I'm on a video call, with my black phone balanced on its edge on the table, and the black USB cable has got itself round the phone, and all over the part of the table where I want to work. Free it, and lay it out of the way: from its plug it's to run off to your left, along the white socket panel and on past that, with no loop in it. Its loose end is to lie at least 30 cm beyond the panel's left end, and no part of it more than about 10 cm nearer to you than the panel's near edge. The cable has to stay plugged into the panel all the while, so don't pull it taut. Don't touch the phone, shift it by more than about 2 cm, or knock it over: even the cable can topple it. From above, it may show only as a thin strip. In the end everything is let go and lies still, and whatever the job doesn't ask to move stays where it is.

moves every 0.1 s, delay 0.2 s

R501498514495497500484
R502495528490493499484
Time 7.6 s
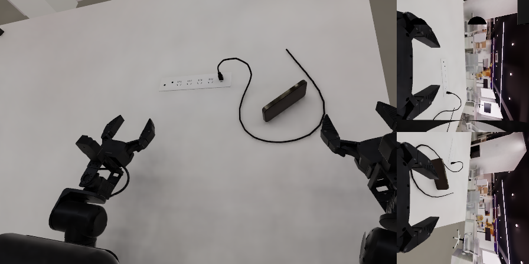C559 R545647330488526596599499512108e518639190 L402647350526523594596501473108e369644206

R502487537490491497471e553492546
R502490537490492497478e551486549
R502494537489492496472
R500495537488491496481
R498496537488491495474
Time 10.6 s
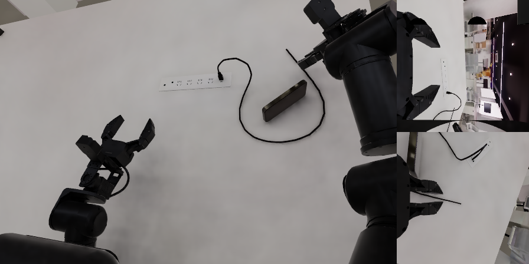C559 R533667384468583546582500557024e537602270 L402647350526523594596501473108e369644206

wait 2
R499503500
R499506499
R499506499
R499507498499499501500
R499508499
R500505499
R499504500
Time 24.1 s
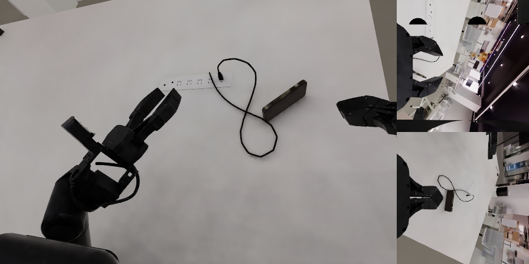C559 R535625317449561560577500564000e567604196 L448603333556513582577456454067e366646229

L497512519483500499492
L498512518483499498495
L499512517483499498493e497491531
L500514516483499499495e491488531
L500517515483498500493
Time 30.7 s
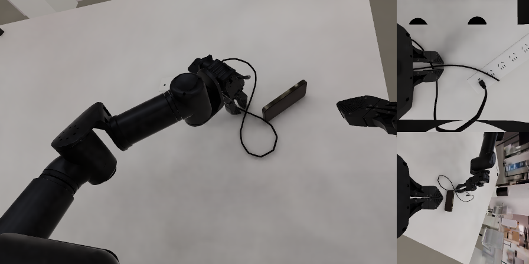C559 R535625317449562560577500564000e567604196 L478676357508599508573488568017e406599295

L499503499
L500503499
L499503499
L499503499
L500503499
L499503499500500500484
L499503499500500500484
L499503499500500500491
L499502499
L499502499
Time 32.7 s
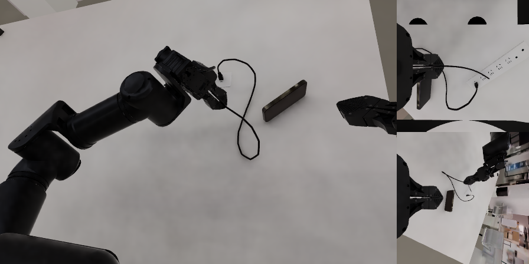C559 R535625317449562560577500564000e567604196 L467653350520598509572479567005e380597298

L498488502
L502498499
L501498500
L501498500
L501498500
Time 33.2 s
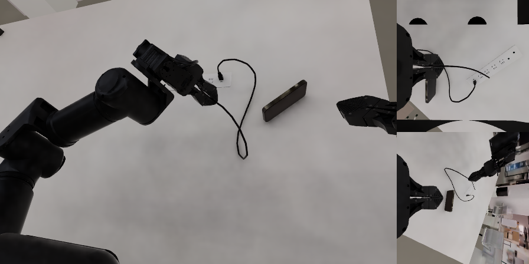C559 R535625317449562560577500564000e567604196 L464644348524597510572476565005e372593299

L501498500
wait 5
L486495497501499500497
L473490494501498501497
L466489495502497502497
L468489495502498501497
L467489496502498501497
L467490497502497502497e471485493
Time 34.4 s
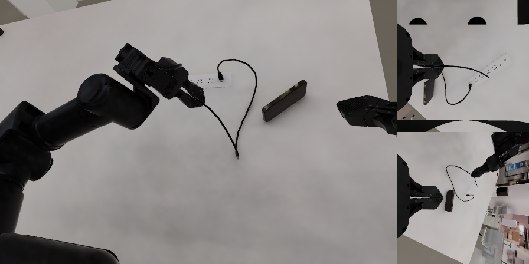C559 R535625317449562560577500564000e567604196 L453640346522597513571475566005e364591297

L467491499503497502497e473483492
L466491501504497502497
L465495502503497502497
L466496504503497502497
L465497506503496503497
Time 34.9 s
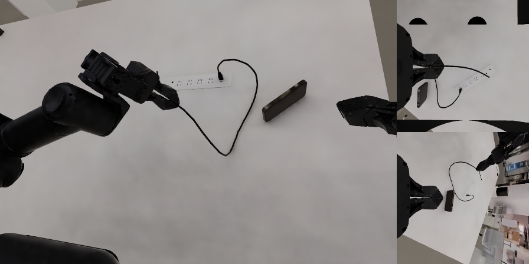C559 R535625317449562560577500564000e567604196 L436635346518597519568474569005e350586292

L466497508503496503497
L466497510503496503497
L466498511504496503497e481489487
L467498512504496503497e482489487
L467498513503496503497
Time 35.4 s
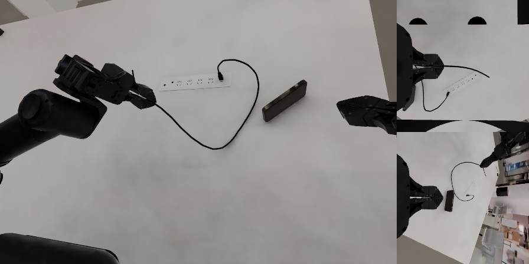C559 R535625317449562560577500564000e567604196 L418633350511596526564473572005e339584286

L468499515504496503497
L467499517504496503497
L467500516504496502497
L466499517505495502497
L466500516504495503497
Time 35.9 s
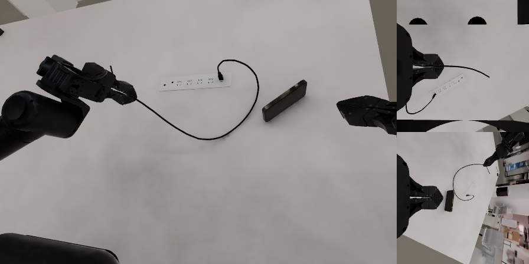C559 R535625317449562560577500564000e567604196 L402632357505594533561471574005e332580280

L468501516504495503497
L467501517505495502497
L467501516504495502497
L466502516504495503497
L467502516505495503497
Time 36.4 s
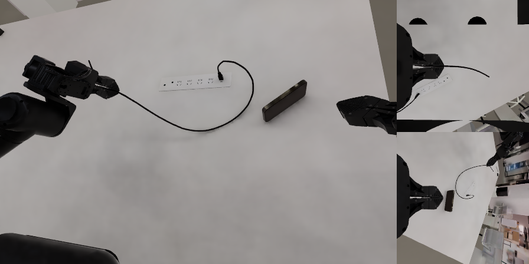C559 R535625317449562560577500564000e567604196 L385631365498591542556467576005e327580275

L466503516505495502497
L467504517505496502497
L467504518506495502497
L468504518506495502497
L468505519506495501497
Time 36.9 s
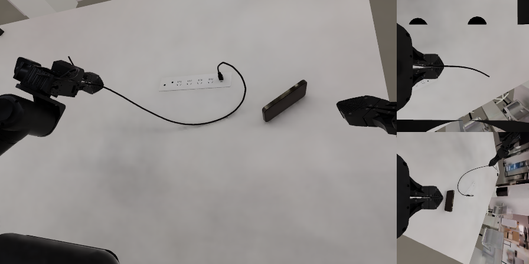C559 R535625317449562560577500564000e567604196 L369631375490586551552461576005e324580271

L468505519506495501497
L467505519506495502497
L468505519506496502497
L468505519506495501497
L467506518506495501497
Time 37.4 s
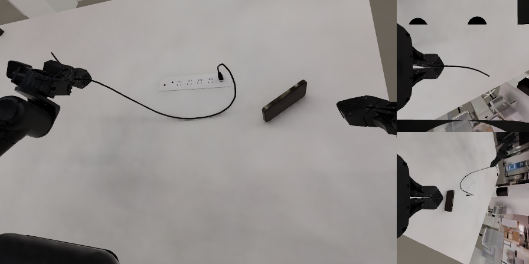C559 R535625317449562560577500564000e567604196 L354632385484578560547453574005e323581269

L467506518507496502497
L467507518506496502497
L467507517505495501497
L467506517506495501497
L466507515505496502497
